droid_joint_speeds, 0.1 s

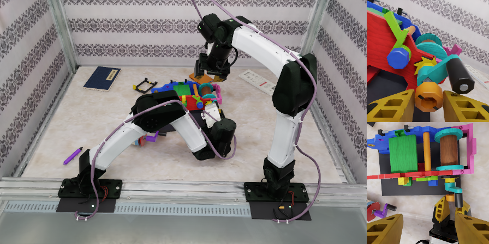R joints 37 95 101 -71 2 34, 307 -79 239, 35 21 -91, 7 -98 -20, 49. L joints -74 139 75 57 -80 -29, 296 -109 83, 99 12 -2, 12 -92 38, 24. Camera -534 -14 820, 73 2 -69, 2 -100 0

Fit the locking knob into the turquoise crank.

[0.00, 0.00, 0.00, 0.00, 0.00, 0.00, 0.47, 0.03, -0.02, -0.03, 0.02, 0.03, -0.02, 1.00]
